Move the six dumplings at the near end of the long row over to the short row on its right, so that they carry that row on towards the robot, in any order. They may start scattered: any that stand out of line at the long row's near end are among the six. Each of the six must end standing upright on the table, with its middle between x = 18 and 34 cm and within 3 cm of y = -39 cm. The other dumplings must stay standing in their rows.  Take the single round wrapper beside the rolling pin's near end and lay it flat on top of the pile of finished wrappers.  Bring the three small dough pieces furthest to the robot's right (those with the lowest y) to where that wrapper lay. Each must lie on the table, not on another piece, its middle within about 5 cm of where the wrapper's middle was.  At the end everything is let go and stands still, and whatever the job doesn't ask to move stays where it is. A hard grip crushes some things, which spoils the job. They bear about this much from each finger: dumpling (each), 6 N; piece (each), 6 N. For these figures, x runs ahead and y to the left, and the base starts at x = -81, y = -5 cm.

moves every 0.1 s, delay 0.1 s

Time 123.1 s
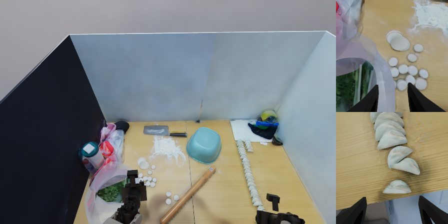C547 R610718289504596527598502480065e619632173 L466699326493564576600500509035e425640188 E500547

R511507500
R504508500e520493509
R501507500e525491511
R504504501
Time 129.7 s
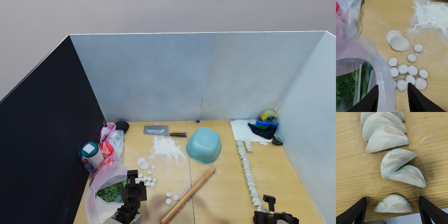C547 R612727290504597525598501481065e642622188 L466699326493564576600500509035e425640188 E500547

R502500497e507496501
R503500500e506497503
R504499501
R504500503
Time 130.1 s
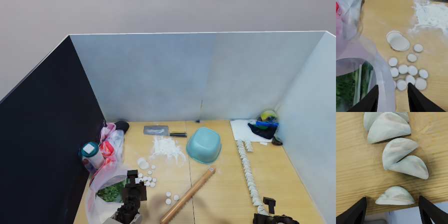C547 R612727289505597525598500480065e642621187 L466699326493564576600500509035e425640188 E500547

R503502502
R502503501
R501503502
R501503501
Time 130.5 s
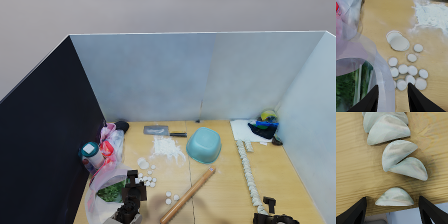C547 R612727289505597525598501480065e643621187 L466699326493564576600500509035e425640188 E500547

R501503501
R500502501e504499504
R500502500e504499504
R501502501
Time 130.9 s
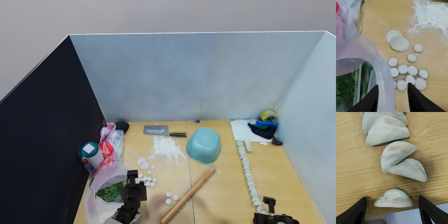C547 R612727290505597525598500481065e643621188 L466699326493564576600500509035e425640188 E500547

R501502500
R501503500
R501503500
R501502500
R501502500
R501502500
R501502500
R501502500
R501502500500501500479
R501502500500501500479
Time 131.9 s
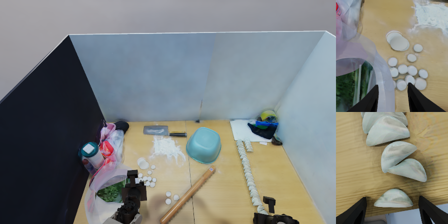C547 R612728290504597525598501481060e643621188 L466699326493564576600500509035e425640188 E500547

R502502499500501499490
R504502499
R503502500
R503502500
